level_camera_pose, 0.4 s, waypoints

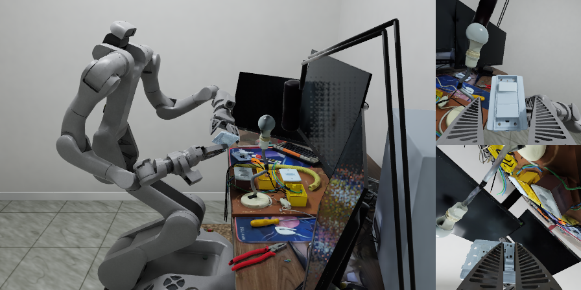R 22 546 1458, 83 -8 55, -34 70 63, 21. L 28 505 1482, 4 22 -97, -91 -38 -12, 104. Base. Camera 760, 0 34 94, 100 0 0
R506637614583492555466570563021 L507626621504522403409462488104 B500500500

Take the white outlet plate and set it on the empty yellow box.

R506637614583491555466570563010 L507627613504524403409462487104
